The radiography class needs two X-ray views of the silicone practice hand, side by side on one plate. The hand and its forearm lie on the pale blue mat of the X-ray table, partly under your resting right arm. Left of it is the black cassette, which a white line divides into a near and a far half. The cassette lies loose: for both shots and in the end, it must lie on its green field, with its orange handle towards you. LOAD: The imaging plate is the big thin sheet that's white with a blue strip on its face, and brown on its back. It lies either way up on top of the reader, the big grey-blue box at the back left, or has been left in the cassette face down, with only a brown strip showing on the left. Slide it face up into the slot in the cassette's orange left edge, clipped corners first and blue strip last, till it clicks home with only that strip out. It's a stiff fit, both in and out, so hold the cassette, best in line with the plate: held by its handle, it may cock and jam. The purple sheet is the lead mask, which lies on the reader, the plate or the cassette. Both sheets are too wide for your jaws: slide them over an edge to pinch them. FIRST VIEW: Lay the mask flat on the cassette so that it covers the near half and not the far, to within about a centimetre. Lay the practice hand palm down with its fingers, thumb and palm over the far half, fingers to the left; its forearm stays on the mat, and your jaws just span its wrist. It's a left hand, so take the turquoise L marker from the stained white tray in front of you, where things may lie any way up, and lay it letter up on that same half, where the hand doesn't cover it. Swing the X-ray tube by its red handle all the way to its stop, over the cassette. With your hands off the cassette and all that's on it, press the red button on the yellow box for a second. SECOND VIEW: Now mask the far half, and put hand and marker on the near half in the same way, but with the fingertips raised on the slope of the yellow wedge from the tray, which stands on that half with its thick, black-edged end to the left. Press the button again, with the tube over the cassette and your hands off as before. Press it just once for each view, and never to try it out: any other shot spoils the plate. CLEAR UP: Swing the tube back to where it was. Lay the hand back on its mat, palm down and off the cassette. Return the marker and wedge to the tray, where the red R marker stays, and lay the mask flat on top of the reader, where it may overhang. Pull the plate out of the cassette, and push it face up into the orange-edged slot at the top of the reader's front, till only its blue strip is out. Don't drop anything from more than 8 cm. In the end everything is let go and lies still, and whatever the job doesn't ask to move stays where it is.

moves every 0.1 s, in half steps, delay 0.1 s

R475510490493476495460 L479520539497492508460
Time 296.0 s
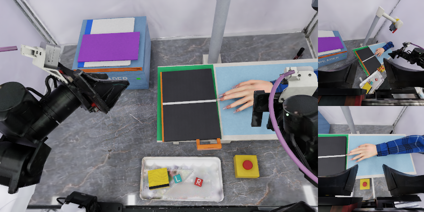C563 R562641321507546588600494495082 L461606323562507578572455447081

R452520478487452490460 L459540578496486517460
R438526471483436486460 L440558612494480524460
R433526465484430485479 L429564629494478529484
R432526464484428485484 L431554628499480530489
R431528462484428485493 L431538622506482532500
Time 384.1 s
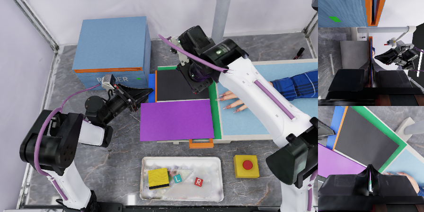C563 R511660347474588539583500555000 L474671351573499568499400499004

R502472509510500505500 L504516502494502502497
R504474505507500505500 L504510502497502500497
R505474503507500505500 L504504502500502500497
R505474503507500505500 L504504502
R505474503507500505500 L504504502
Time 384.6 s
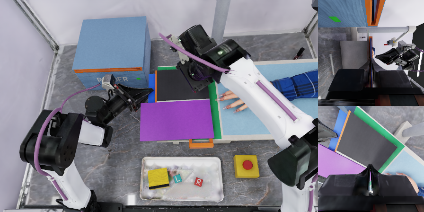C563 R511660348473588540583500555000 L474671351573499568499400499004

R504474502505500503500 L504504502
R500482500 L504504502
R497492500 L504504502
L504504502
L504504502
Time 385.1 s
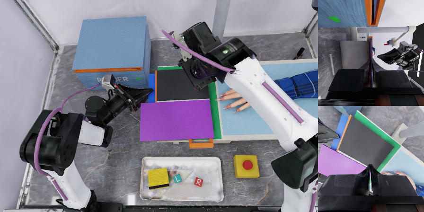C563 R512657348472586543584500555000 L474671351573499568499400499004

L504504502
L504504502
L504504502
L504504502
R500508497 L504504502
R500510497 L504504502
R500510497 L504504502
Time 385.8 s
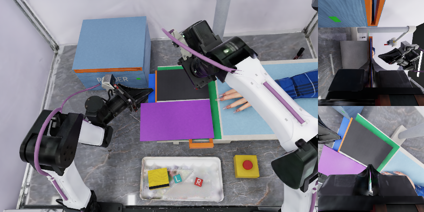C563 R512656349471586543584500555000 L474671351573499568499400499004

R500510497 L513502497498504501497
R502510499 L520502496498506501497
R502508499 L522502495498508501497
R502508499 L523500493500508500497
R500508500 L523498493500510500497
R500508500 L520498493500510500497
R500508500 L519496494500510500497
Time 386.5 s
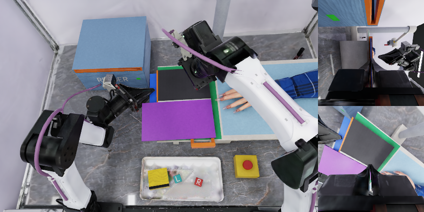C563 R512656348472586543584500555000 L475671351573499569500400499004

R500506500 L511498498500508500497
L507498502500506500497
L505498503500504500497
L505498503
L505498503
L505498503
L505498503
L505498503
L505498503
L505498503
L505498503
L505498503
L505498503
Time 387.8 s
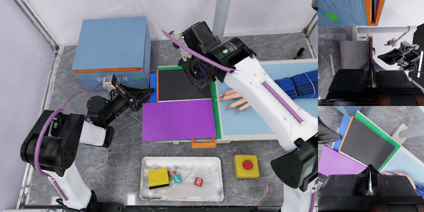C563 R512657348472586542584500555000 L476671351573499569500400499004

L505498503
L505498503
R486490475505504503540 L504498502500502500529
R473482450508506506540 L504500502500502500529
R463468429512510508536 L503500500500500497525
R463438445517510514506 L503486497505502493500
R464424449524514516500 L503480497506504492500
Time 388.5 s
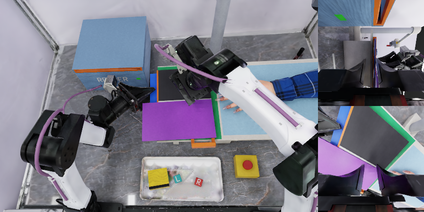C563 R507661338473589538582501557041 L476674352572503569503400502031

R470436449524518516500 L503478495506504492500
R471458435520520511500 L505478493506506492500
R471464448518516511500 L505478493506506492500
R467462449519516513500 L492478494506506492500
R471460451521518516500 L480478496508506493500
